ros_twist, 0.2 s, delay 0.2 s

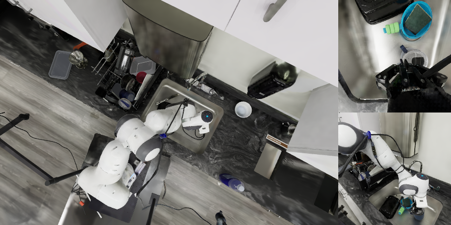R 488 -383 107, -1 1 -100, 96 -27 -1, 10. Camera 304 -224 1346, 16 5 -99, 31 -95 0

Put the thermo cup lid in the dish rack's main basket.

twist: {linear: {x: 0.000, y: 0.000, z: 0.129}, angular: {x: 0.00, y: 0.00, z: 0.00}}
gripper: {position: 0.000}
